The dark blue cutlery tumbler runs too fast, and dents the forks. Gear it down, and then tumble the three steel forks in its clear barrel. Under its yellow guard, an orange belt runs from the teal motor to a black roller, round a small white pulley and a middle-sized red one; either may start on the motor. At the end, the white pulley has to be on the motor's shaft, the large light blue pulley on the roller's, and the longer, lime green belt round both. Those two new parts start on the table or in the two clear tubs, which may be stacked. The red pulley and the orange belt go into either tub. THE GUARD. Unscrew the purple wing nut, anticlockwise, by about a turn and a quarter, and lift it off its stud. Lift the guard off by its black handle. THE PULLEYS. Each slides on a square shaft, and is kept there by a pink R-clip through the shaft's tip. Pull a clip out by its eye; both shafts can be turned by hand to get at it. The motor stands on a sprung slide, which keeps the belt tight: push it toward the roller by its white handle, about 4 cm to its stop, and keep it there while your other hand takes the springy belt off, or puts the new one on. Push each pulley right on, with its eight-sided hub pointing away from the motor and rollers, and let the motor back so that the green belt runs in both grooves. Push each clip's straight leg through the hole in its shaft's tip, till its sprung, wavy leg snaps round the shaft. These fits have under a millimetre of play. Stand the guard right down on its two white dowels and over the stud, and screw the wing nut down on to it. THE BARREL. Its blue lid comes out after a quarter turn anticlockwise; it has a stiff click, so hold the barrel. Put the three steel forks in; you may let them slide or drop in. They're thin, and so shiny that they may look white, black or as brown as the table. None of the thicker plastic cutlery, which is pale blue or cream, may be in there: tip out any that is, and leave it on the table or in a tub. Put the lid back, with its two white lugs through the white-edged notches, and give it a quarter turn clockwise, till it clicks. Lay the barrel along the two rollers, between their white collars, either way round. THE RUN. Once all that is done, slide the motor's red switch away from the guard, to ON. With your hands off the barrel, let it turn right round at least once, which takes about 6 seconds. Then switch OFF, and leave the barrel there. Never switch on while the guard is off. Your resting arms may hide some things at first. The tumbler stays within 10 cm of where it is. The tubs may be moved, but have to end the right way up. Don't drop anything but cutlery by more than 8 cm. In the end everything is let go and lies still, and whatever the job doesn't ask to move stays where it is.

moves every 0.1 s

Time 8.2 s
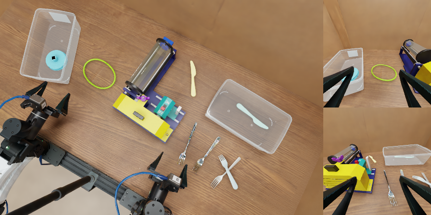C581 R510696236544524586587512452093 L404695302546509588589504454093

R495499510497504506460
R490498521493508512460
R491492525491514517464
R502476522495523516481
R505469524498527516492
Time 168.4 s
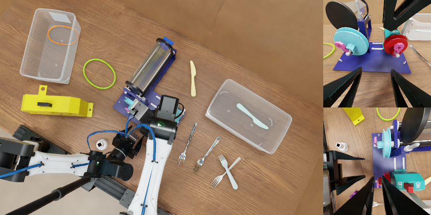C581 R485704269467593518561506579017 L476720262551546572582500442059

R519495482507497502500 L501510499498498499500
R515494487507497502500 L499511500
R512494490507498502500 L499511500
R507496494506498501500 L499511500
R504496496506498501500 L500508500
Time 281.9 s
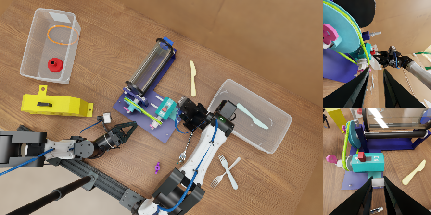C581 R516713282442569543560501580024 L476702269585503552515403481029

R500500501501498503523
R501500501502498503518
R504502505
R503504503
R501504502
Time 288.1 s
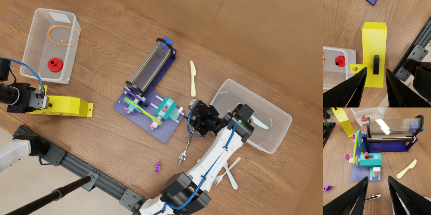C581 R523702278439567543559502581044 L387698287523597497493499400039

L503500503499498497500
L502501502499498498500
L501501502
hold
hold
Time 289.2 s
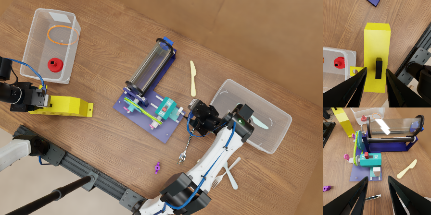C581 R523702278439567543559502581044 L387701288526597498495499400039

L501511497502501500500
L501507497
L501506497
L501506498
L501507498
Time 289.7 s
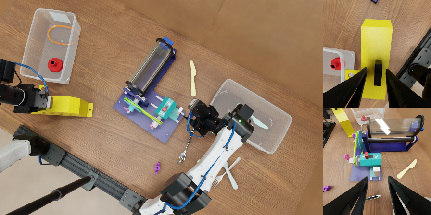C581 R523702278439567543559502581044 L387705288526597499495500400039

L501507498
L501505498
L501501498
L501499498
L501499498
L501499499
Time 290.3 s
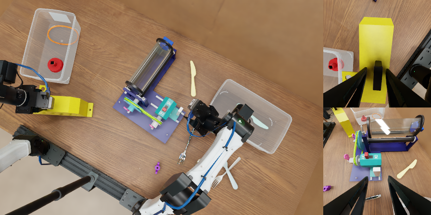C581 R523702278439567543559502581044 L387707288526597498495500400039

L501499499
L501499499
hold
hold
L500500500501500500495
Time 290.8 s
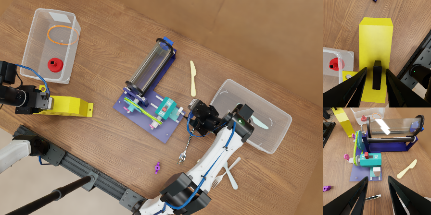C581 R523702278439567543559502581044 L387707288526597499495501400038

L500500500501500500495
L501500500500500500495
L501500500500500500495
L500500500500500500495
L500500500500500500495
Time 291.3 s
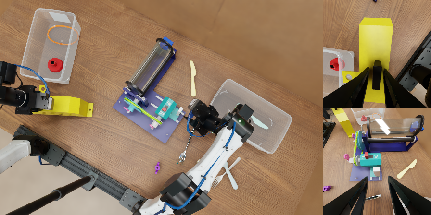C581 R523702278439567543559502581044 L387707288526597500495501400029

L500500500500500500495
L500500500500500500495
L500500500500500500495
L500500500500500500495
L500500500500500500495
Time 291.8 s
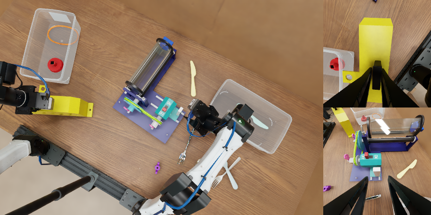C581 R523702278439567543559502581044 L387707288526597500495501400020

L500500500500500500495
L500500500500500500495
L500500500500500500495
L500500500500500500495
L500500500500500500495
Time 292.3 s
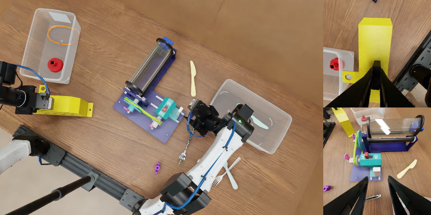C581 R523702278439567543559502581044 L387707288526597500495501400015

L500500500500500500495
L500500500500500500508
hold
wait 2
L500489500
L499477500
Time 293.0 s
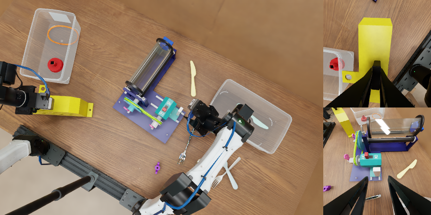C581 R523702278439567543559502581044 L387706287526597498495500400015

L502466502
L505460508504501500500
L519468504504504500500
L531477498502507499500
L531483495501505499500
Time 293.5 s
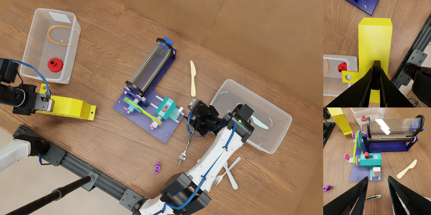C581 R523702278439567543559502581044 L394696285526596497485501401015

L533485494500504500500
L536486494501504500500
L534487495501503500500
L534488495501502500500
L536487495502503500500
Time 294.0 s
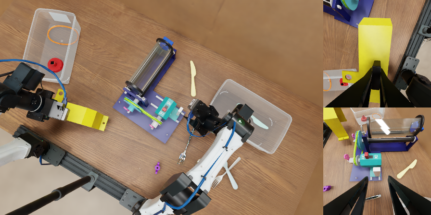C581 R523702278439567543559502581044 L409694278525596491472498404015

L534487494502502499500
L534487492503502499500
L536487490503503499500
L534487491503503499500
L534486490502503499500
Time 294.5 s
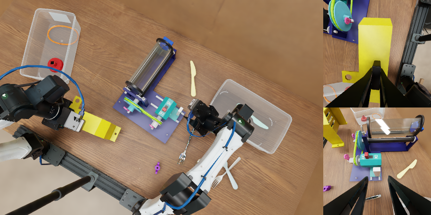C581 R523702278439567543559502581044 L422692271524596487460498408015

L535486488503503499500
L535486488503503498500
L535486487502503498500
L536485486502504498500
L536486487503504497500
